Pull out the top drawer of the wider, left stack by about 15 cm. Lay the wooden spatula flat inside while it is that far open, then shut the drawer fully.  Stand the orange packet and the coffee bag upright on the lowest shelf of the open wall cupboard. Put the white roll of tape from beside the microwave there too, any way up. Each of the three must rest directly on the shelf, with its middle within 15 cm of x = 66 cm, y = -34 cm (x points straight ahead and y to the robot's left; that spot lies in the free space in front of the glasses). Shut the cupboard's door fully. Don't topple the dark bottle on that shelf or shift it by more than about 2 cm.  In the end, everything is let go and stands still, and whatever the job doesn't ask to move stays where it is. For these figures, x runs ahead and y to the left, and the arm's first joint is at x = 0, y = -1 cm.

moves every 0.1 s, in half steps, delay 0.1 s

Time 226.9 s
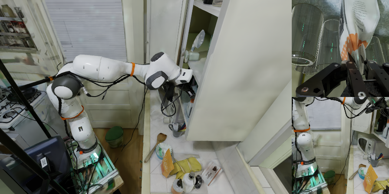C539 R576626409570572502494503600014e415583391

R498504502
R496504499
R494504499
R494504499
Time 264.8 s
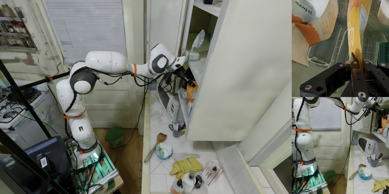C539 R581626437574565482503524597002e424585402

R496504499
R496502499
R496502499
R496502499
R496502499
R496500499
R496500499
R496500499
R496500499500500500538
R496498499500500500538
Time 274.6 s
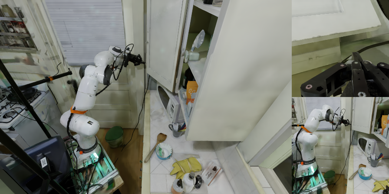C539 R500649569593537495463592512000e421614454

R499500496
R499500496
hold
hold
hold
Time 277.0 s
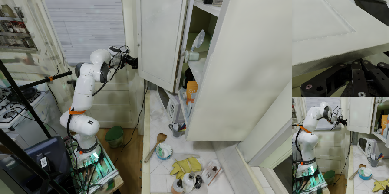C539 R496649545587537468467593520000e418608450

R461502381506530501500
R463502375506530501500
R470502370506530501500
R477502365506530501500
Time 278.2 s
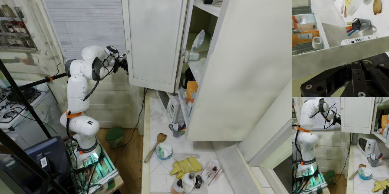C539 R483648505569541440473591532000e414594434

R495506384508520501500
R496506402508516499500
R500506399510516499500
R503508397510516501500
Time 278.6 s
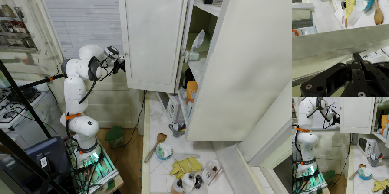C539 R483648495564542435475590535000e413591429

R504508389512518502500
R505508410512514502500
R509510408512512502500
R514512405514512502500
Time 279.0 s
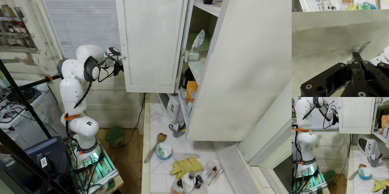C539 R484648481557543430477590537000e411587421

R517514399516512502500
R512514417514508500500
R517512413514508500500
R519514410514508502500
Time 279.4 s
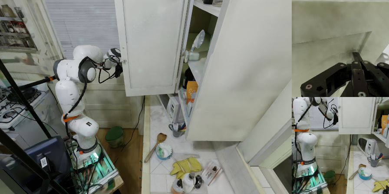C539 R487648470552545428478589540000e410585414

R524516404516508502500
R519514422514506502500
R524512419514504504500
R528512417514502504500
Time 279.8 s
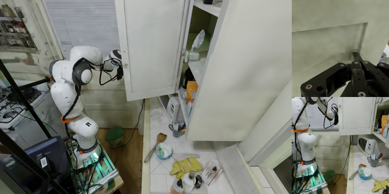C539 R491648460549547427480588544000e408583408

R535512410513502506500
R527512427512500504500
R533510424512498504500
R539510425512496504500
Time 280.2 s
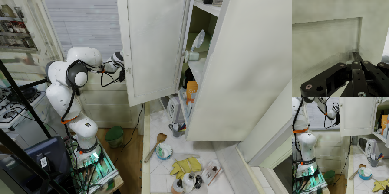C539 R496649448545551427480586547000e406582401

R548508418512496504500
R538506435510496501500
R544504432508494501500
R550504433508494499500
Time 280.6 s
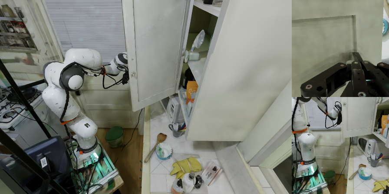C539 R503649439543554428479584550000e404582396

R557506427508492499500
R545504442506492499500
R551504441506492499500
R557504442506490499500
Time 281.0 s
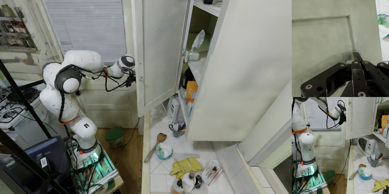C539 R511649430544555429478583551000e403581393

R565504439506490499500
R550504451506492499500
R556504449504490499500
R561504452504488499500
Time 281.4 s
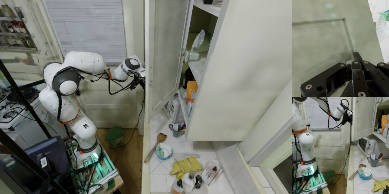C539 R520649422545556430477582551000e403581391

R568504451504488499500
R578504449504486499500
R584504450504486499500
R581506455502488500500
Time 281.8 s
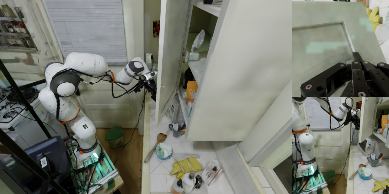C539 R529649416548557433474582551000e404582390

R586506462502488500500
R593504471502486498500
R583502482502488498500
R581502485502488498500
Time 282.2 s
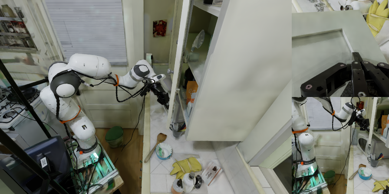C539 R540649409551557436471582550000e407582391

R574500489502490498500
R568500494502490498500
R557500496502492498500
R551500497502494498500
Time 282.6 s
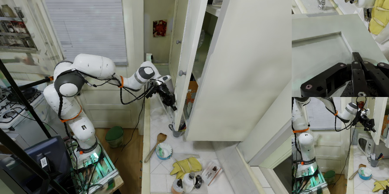C539 R549649407554557438469582548000e411582393

R544500500502494498500
R540500502502494498500
R536500501502494498500
R534500501
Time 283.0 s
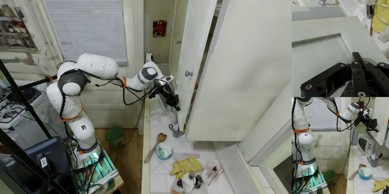C539 R554649406554557438468582548000e414583395

R534500501
R534500501
R530500502
R524500503
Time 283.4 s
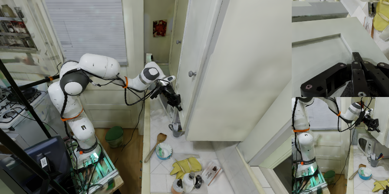C539 R557649406555556438468582547000e416583396

R520502503
R516502502
R514502502506498499500
R510502501
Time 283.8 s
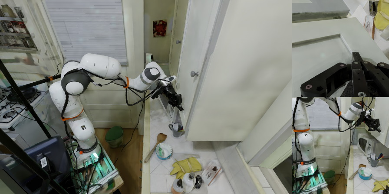C539 R559649406555556439468582547000e417583397

R506502503
R506502503
R506502503
R506502503
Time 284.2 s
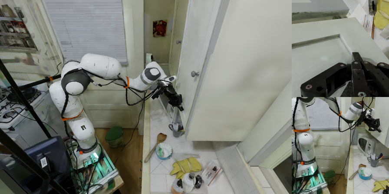C539 R559649406555557439469582548000e417583397

R506502503
R506502503
R506502503
R506502503
R506502503
R506502503
R478504513
R450508521
R442510526
R415518528502500500540
R395522525500502498540
R380526521501506496540
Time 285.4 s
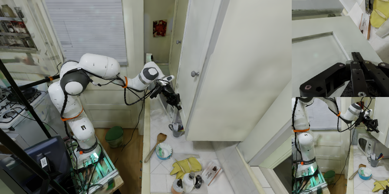C539 R555651410556558441466581547007e415583396

R397518513501506496540
R398524507499506494539
R401534502497508493530
R393544503497510493521
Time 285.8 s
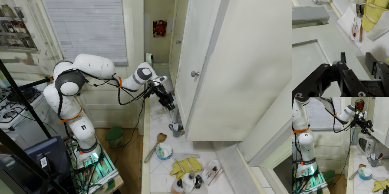C539 R545655414556558441466581548039e410582394

R411534501497508493512
R415540498495508493500
R418546494495510491500
R414558494493510491500
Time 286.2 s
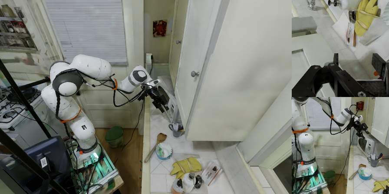C539 R535664416554558439467581548060e407582393

R428542492495508491500
R430544492493508491500
R430548492493510491500
R424558493493510491500
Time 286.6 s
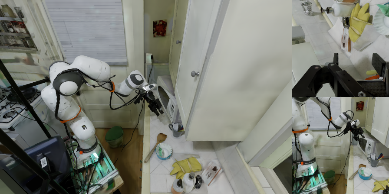C539 R527673417553557437468582547060e407582393

R436544493493508491500
R438548493492510489500
R438552493492510489500
R432562494492510489500
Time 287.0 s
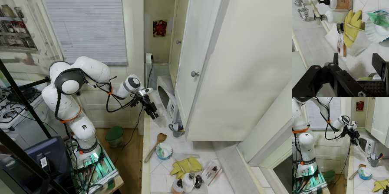C539 R519682417551556435470583547060e407582395

R444548494491508491500
R445550492492508489500
R445552492492510489500
R438562493490510488500
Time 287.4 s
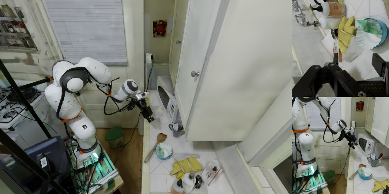C539 R513692418550554432472584546060e410582398

R449546493492508489500
R449550493492508489500
R449554491492510489500
R445564490492510489500
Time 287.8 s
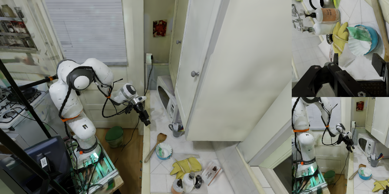C539 R507702418549552430474585545060e414583403

R453548489492510489500
R453552491492510489500
R453556489492510489500
R449566491492510487500
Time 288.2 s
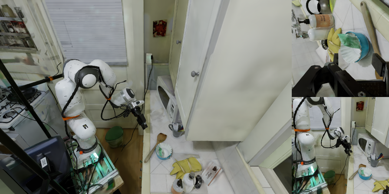C539 R502712418547550428476586544060e419585410

R457548490492508489500
R459554490494508489500
R461560490494510487500
R463570493494510487500
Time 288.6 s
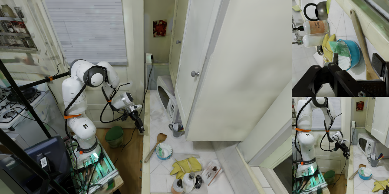C539 R496722417546548425478588543060e425589417

R470554496496508487500
R474560498496508487500
R474566498496508487500
R474578498496508487500
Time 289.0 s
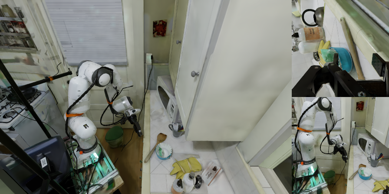C539 R492733416544545423482589542060e431595425

R478560497496506487500
R480564497496506487500
R482570495498506488500
R482578495498506486500
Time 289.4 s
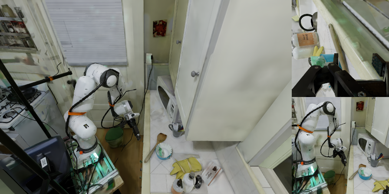C539 R489742415543544421484590541060e436601432

R486560496498506488500
R489564494496504485500
R491568493496504485500
R491578491496506485500
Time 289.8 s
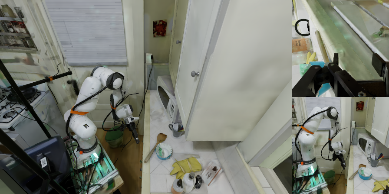C539 R487755414540542419488590541060e442611440

R495560493496504485500
R499564492496504485500
R501570490496504485500
R504574488498504484500
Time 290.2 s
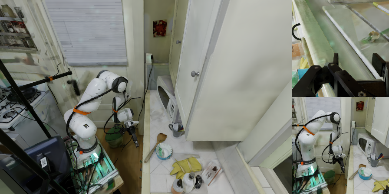C539 R485767413539541417491591541060e447622446

R504558488498502486500
R504552488498502486500
R505542493498500486500
R507534495498500486500
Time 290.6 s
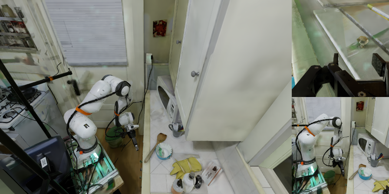C539 R485778411537540416494591540060e450632450

R507528495498500486500
R505522495498500488500
R505516495498500488500
R503510496498500488500
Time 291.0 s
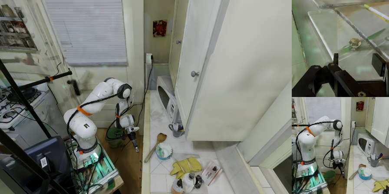C539 R485784411537539416496592540060e451639452

R503506496498500488500
R501506496497500490500
R501504496497500490500
R501498496497500490500
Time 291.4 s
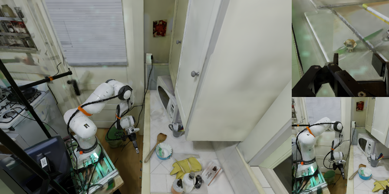C539 R486787410537538415497592540060e452643453

R501494496499500490500
R499488496499500490500
R498484498499498490500
R498484498497498490500
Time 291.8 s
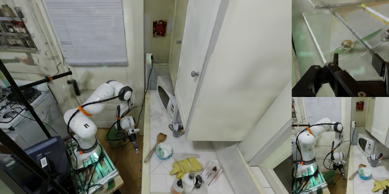C539 R486789410537538415498592540060e452644453

R498484498497498490500
R497484495497498492500
R497486495497500493500
R497486493
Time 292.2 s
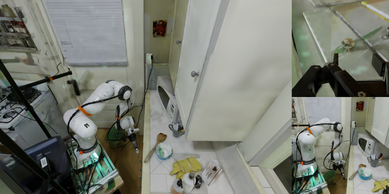C539 R486788411539537416500592540060e451645454

R497488493
R499492496
R498494498
R500496500
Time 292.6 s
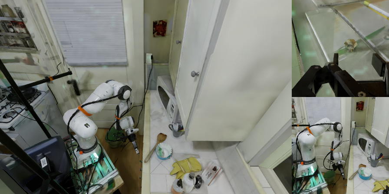C539 R486787410539535415502592539060e450644455

R500496502
hold
hold
hold
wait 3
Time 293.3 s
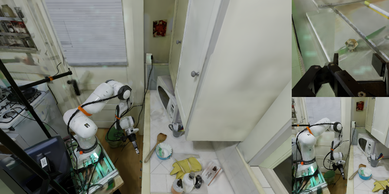C539 R486787410539535415503592539060e450644455

hold
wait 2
R507512477
R516522456
R525534437
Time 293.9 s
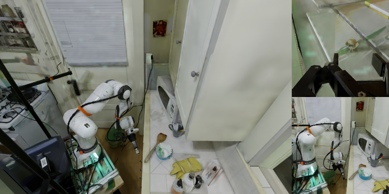C539 R486787409539535415503592539060e451644454

R535548426
R535556426
R532558432506496501500
R530554444506496501500
